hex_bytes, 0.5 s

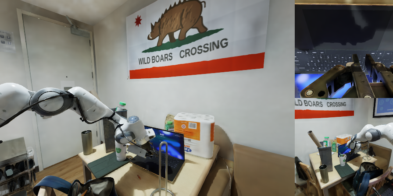R 7 499 782, 28 88 38, -82 1 57, 18. Camera 582, 0 12 99, 100 2 0

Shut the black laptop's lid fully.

2CE83C58F8065BF7F9CEF
